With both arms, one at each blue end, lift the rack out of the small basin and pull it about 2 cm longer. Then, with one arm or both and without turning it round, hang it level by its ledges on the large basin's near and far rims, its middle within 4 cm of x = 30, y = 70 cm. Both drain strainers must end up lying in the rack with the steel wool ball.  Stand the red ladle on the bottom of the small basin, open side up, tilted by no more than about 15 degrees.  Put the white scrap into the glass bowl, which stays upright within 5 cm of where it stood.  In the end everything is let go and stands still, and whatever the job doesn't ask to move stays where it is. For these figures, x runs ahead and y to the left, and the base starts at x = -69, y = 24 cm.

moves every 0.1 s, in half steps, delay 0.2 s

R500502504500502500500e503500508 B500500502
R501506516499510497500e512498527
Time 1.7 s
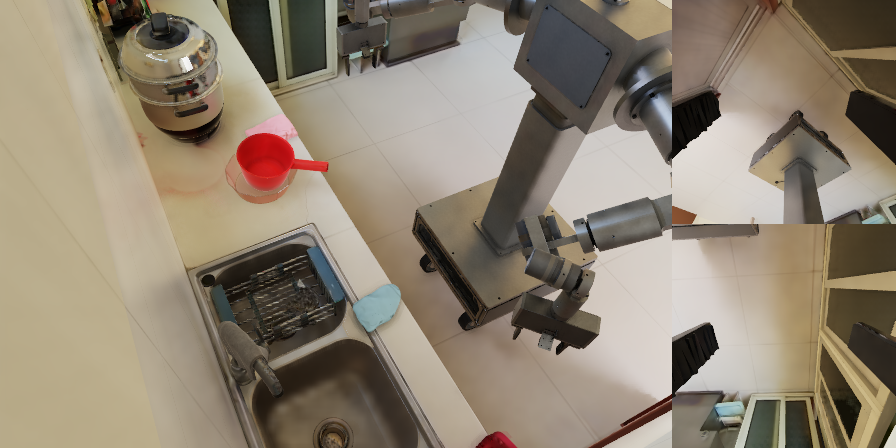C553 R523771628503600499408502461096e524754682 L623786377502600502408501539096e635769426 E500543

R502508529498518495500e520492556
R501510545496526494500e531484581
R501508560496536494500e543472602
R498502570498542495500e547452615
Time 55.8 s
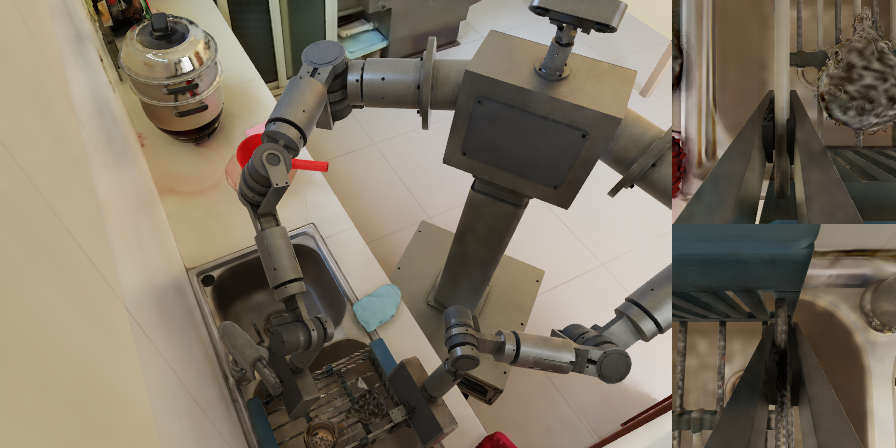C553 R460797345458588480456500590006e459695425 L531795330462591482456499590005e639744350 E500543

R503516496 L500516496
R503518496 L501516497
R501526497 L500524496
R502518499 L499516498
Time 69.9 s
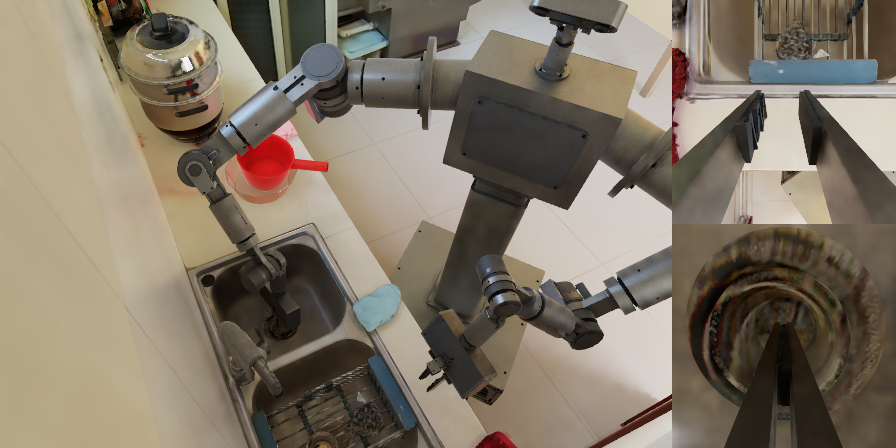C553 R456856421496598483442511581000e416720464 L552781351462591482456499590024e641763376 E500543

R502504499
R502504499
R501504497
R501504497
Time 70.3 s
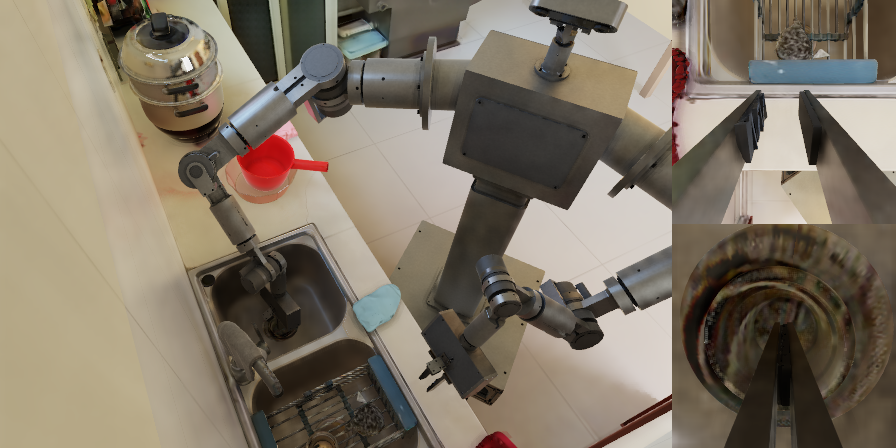C553 R456857421496598483442511581000e416720464 L552781351462591482456499590024e641763376 E500543

R502504499
R502504499
hold
hold
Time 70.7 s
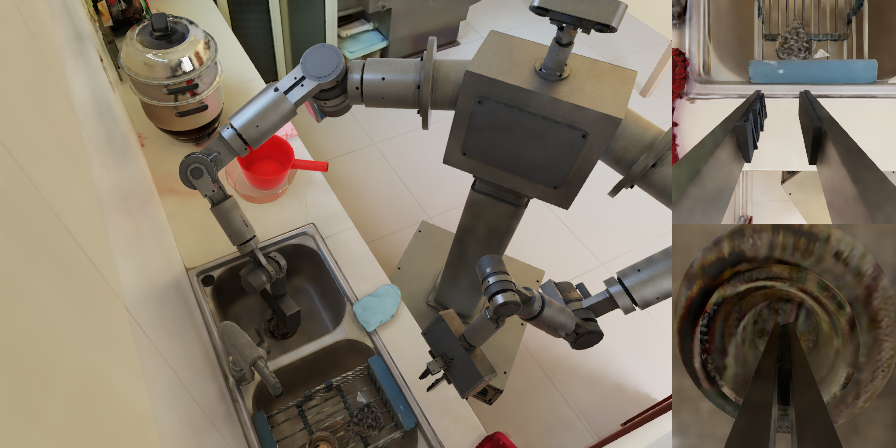C553 R456858421496598483442511581000e416721463 L552781351462591482456499590024e641763376 E500543

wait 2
R500500500501500502540
R500500500501500502540
R501500497500500500538
R500500500500500500535
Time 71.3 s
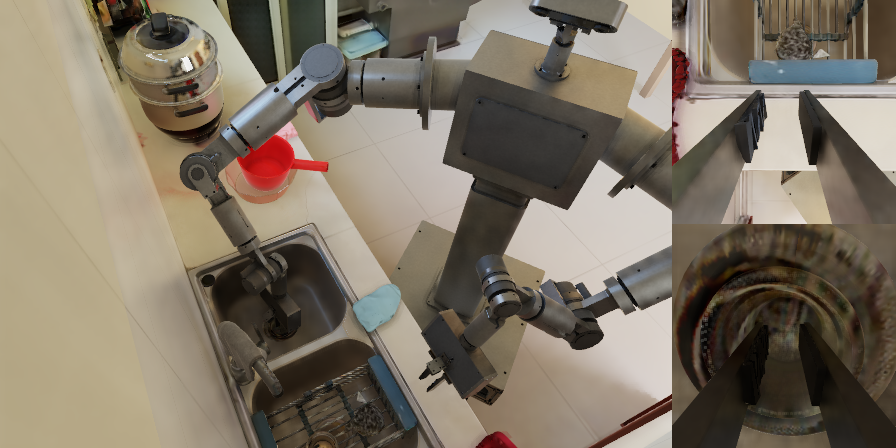C553 R457858421495598483441511580024e417721463 L552781351462591482456499590024e641763376 E500543

R500500500500500500535
R498500501500500500535
R500500500500500500535
R500500500500500500535
R500500500500500500535
R500500500500500500535
R501488502500500500535
R500478504500500500535
R500476504500500500535
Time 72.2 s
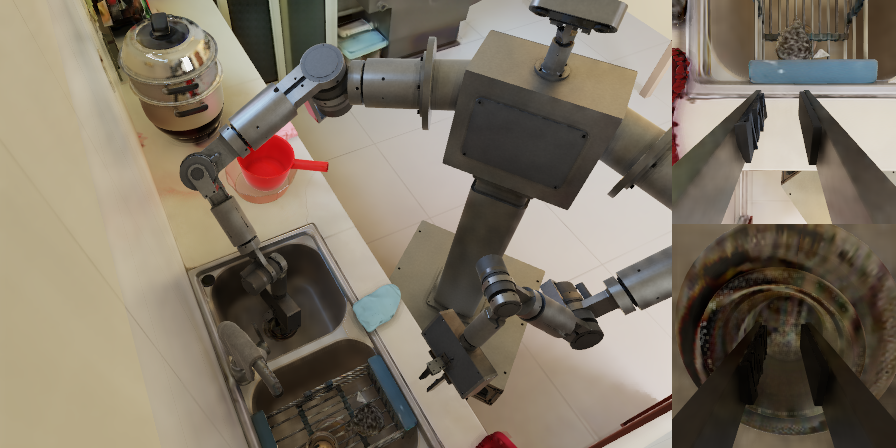C553 R457857421496599483441511580024e416720463 L552781351462591482456499590024e641763376 E500543

R500474504500500500535
R500474504500500500535
R498476505500500500535
R499488503500500500535
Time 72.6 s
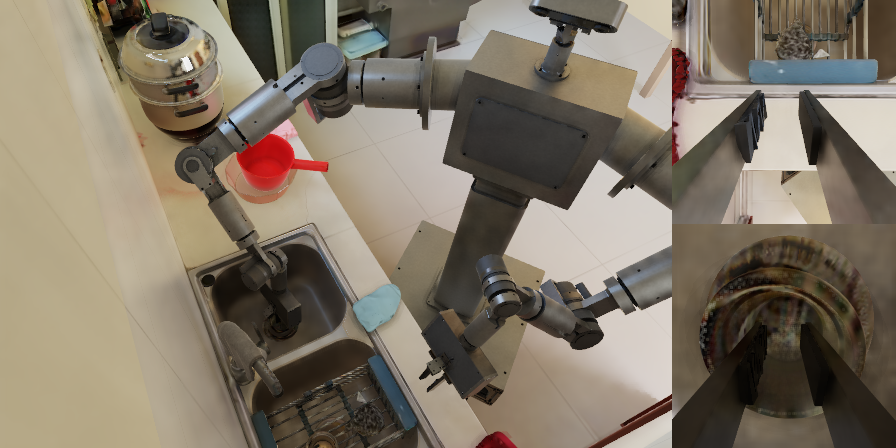C553 R457851421496598483441511580024e415717465 L552781351462591482456499590024e641763376 E500543

R498498501500500500535
R498500501500500500535
R498500501500500500535
R502484495500502500535e499490498
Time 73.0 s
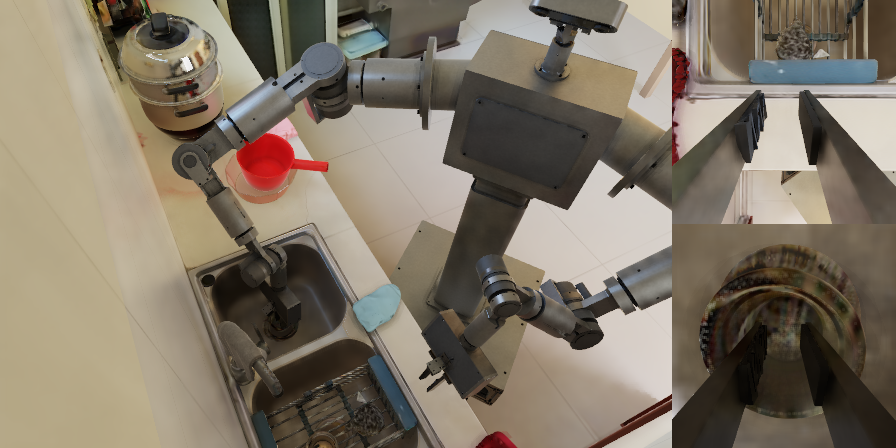C553 R457849422496598483441511580024e413713465 L552781351462591482456499590024e641763376 E500543

R506440478500502500535e495464498
R512388464497504499535e488434502
R517348461497504499535e483410511
R519328473497502499535e483400519
R522326490497498499535e484398529
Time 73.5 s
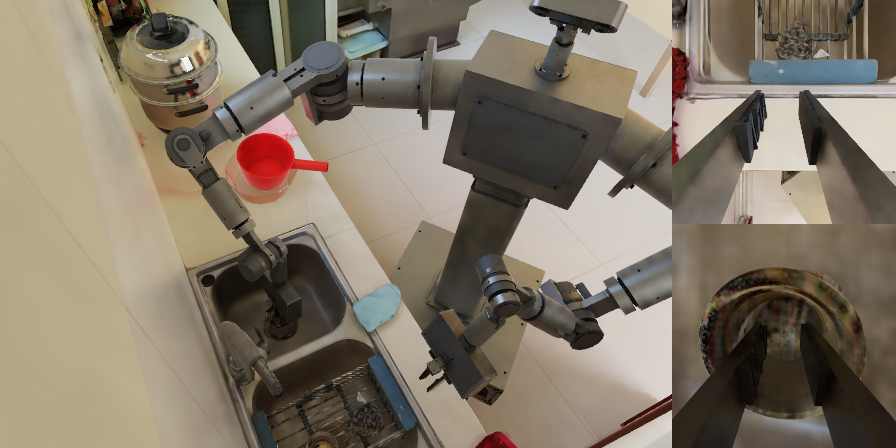C553 R460827417496599484444511582024e411702467 L552781351462591482456499590024e641763376 E500543

R517346506500496500535e489410534
R512380514498496501535e492430532
R506430510498498501535e494460522
R502476503500500500535e498486508
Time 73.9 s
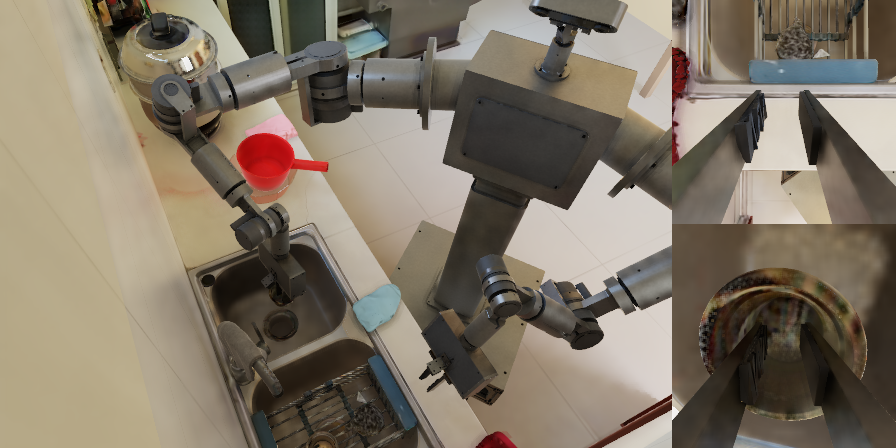C553 R464794418496599483442511580024e409685472 L552781351462591482456499590024e641763376 E500543

R500496500500498500535
R500498500500498500535
R500500500500500500535
R500500500500500500535
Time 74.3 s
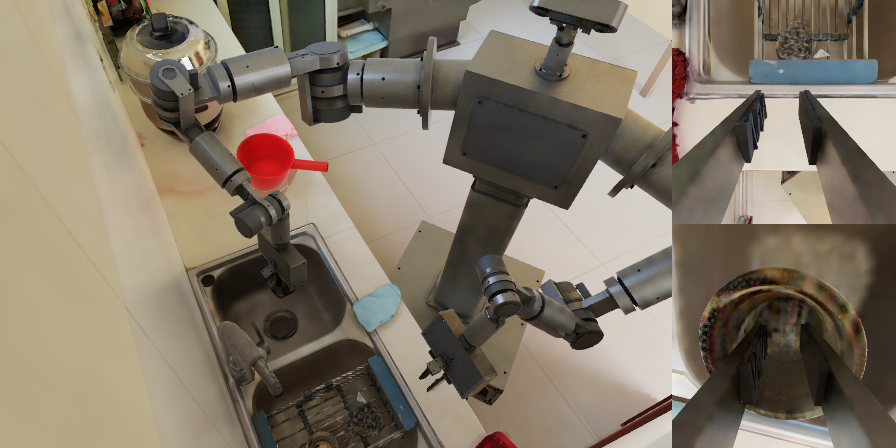C553 R464791419496599483441511580024e409681473 L552781351462591482456499590024e641763376 E500543

R501500490500500500535e503500494
R504504466499498503535e516498471
R510506432499496503535e532494446
R519508407499494503535e546494426
R531508387497492504535e561496411
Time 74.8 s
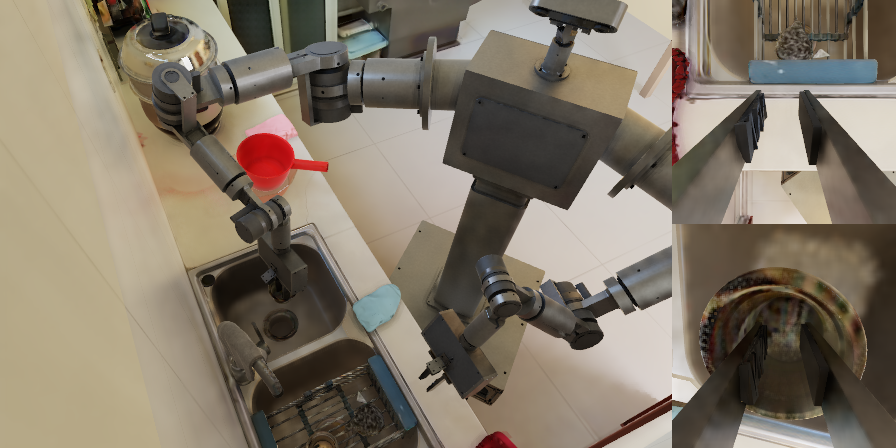C553 R465791410495598483440511580024e413680466 L552781351462591482456499590024e641763376 E500543

R545508372497490504535e575498404
R559504364495488503535e588500403
R573500363492488502535e594502409
R579498371491490500535e597506419
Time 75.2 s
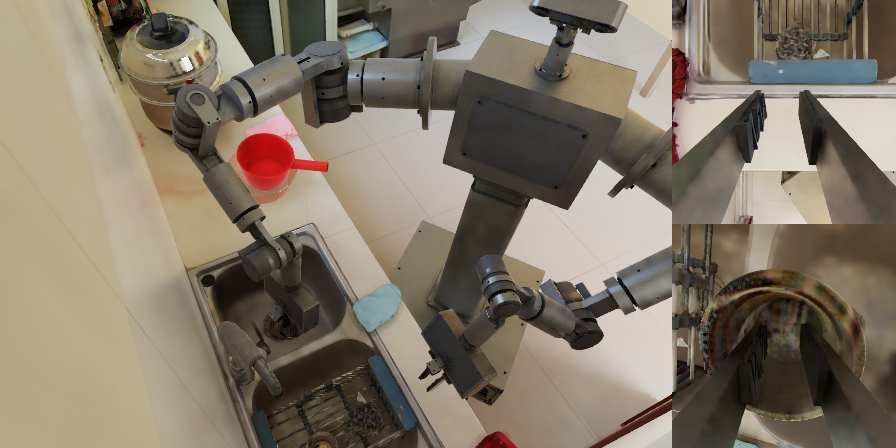C553 R474792382494598480435512575024e428680448 L552781351462591482456499590024e641763376 E500543

R584494387490490499535e591508433
R577492407493490499535e581510448
R561492432495494498535e564508462
R539494463496496500535e537504480
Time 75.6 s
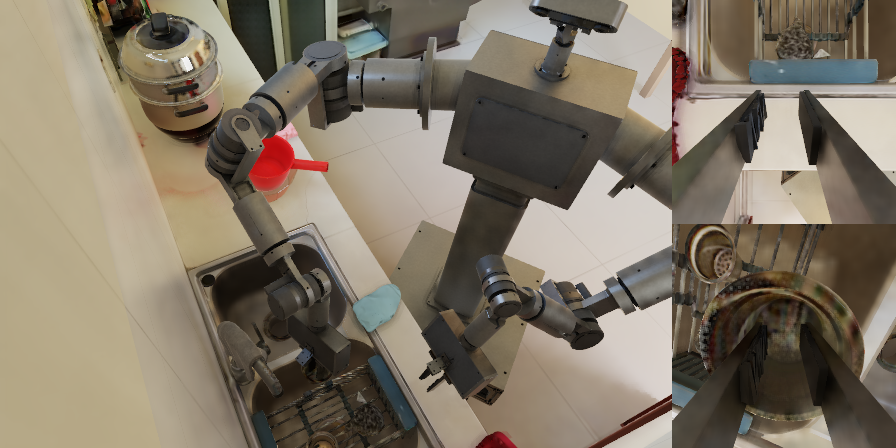C553 R491791356496596473429516569024e446681433 L552781351462591482456499590024e641763376 E500543

R516498487498498501535e514502492
R504500498500500500535
R501500502500500500535
R502500499500500500535
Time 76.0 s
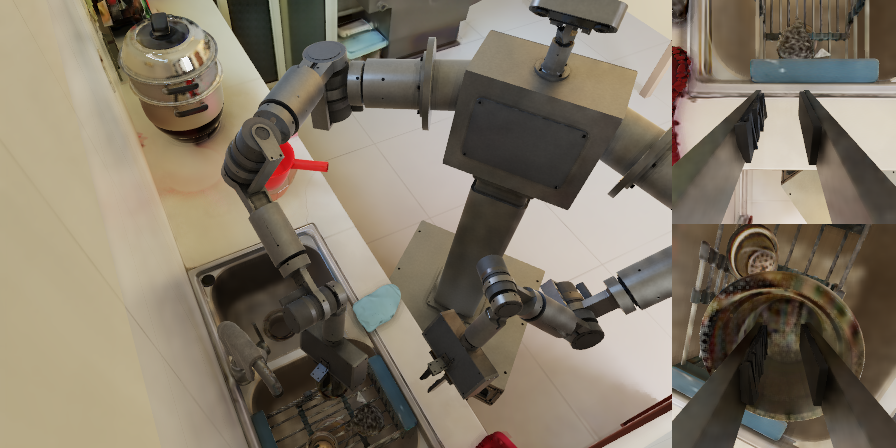C553 R496790351496596471428518567024e453682429 L552781350462591482456499590024e642763376 E500543

R500500500500500500535
R500500500500500500535
R500500500500500500535
R500502500500500500535
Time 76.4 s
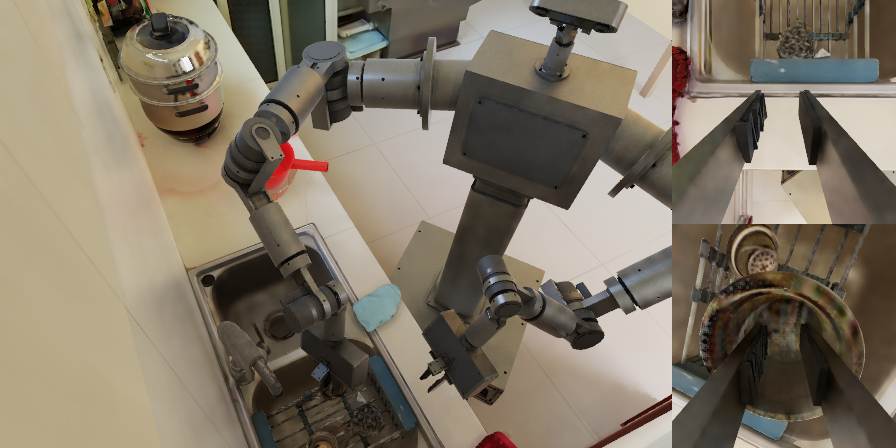C553 R496790351496596471428518567024e453682428 L552781350462591482456499590024e642763376 E500543

R500500500500500500535
R500500500500500500535
R500500500500500500535
R500500500500500500535
R500500500500500500535
R500500500500500500535
R496530489499500498535e503526494
R487598468499500498535e516580484
R477648467502500499535e528616480
R481624483503500501535e525594488
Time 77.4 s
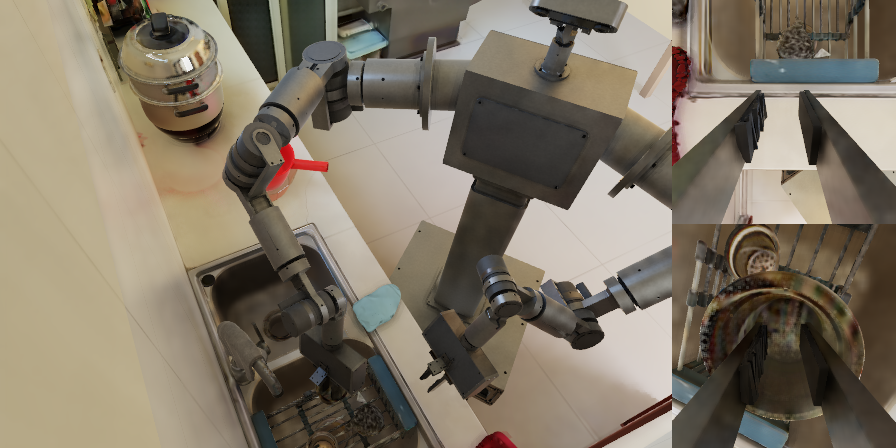C553 R495800347497595470428519567024e454688427 L552781350462591482456499590024e642763376 E500543

R493554499501500502535e511540496
R501510502500500500535
R500500500500500500535
R500500500500500500535
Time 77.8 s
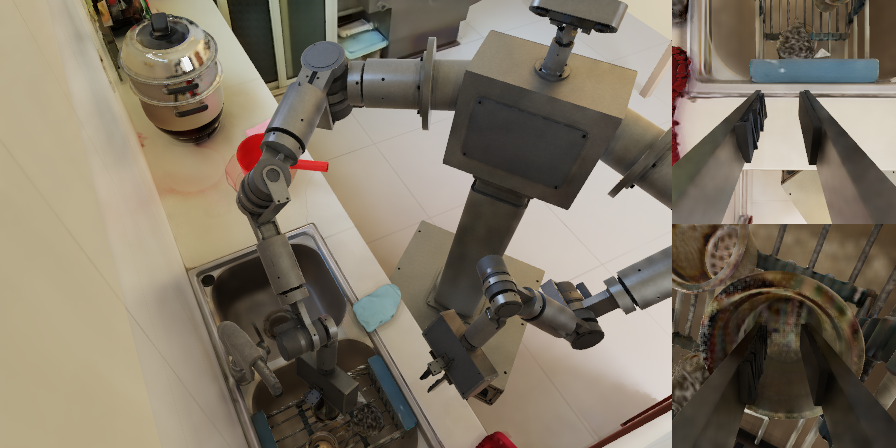C553 R492816345497596471428518567024e457702425 L552781350462591482456499590024e642763376 E500543

R500500500500500500535
R500502500500500500535
R500504500500500500535
R499506498500500500535
R501506497500500500535
R502506499502500499535
R500506500502500499535
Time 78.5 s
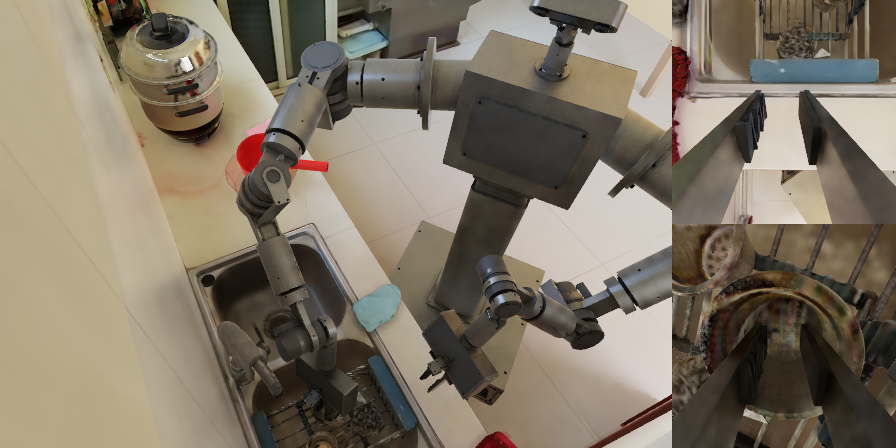C553 R492817345496596471428518567024e457702425 L552781350462591482456499590024e641763376 E500543

R500502500500500500535
R502502499500500500535
R502504499499500498535
R500506500499500498535
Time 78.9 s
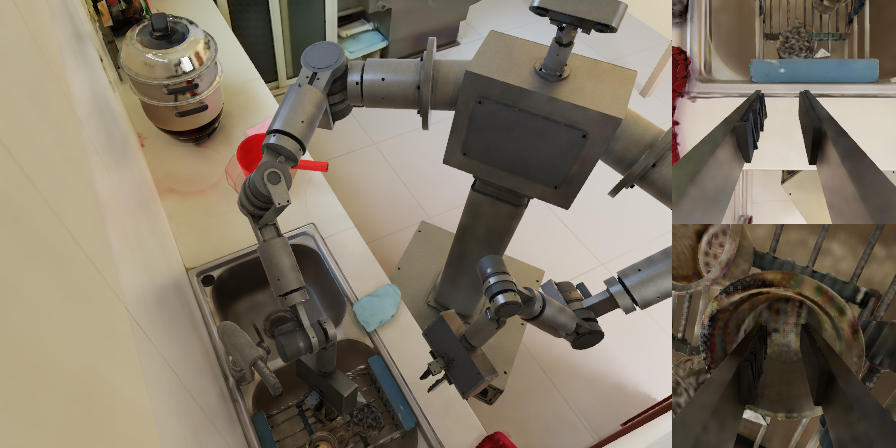C553 R492817345497596471428518567024e458703425 L552781350462591482456499590024e642763376 E500543

R498506501500500500535
R500504500500500500535
R499504498500500500535
R502504499500500500535
